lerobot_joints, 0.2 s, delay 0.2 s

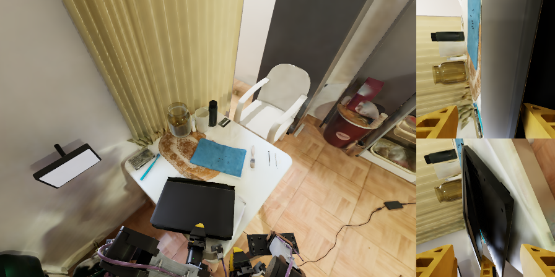R joints 142 120 54 -88 45 -98, -36 -133 61, 94 17 -31, -33 13 -93, 49. L joints -111 114 63 -63 -70 -29, 47 -2 87, 93 -20 -31, -32 1 -95, 49. Camera -114 -24 888, 63 -2 -78, -3 -100 0
{"right_j1.pos": 141.8, "right_j2.pos": 120.5, "right_j3.pos": 54.4, "right_j4.pos": -87.9, "right_j5.pos": 45.3, "right_j6.pos": -98.3, "right_grip.pos": 53, "left_j1.pos": -111.2, "left_j2.pos": 114.3, "left_j3.pos": 63.2, "left_j4.pos": -63.2, "left_j5.pos": -69.9, "left_j6.pos": -29.0, "left_grip.pos": 52}

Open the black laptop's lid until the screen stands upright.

{"right_j1.pos": 141.8, "right_j2.pos": 120.5, "right_j3.pos": 54.4, "right_j4.pos": -87.9, "right_j5.pos": 45.3, "right_j6.pos": -98.3, "right_grip.pos": 54, "left_j1.pos": -105.3, "left_j2.pos": 107.0, "left_j3.pos": 56.9, "left_j4.pos": -52.2, "left_j5.pos": -70.1, "left_j6.pos": -11.4, "left_grip.pos": 63}
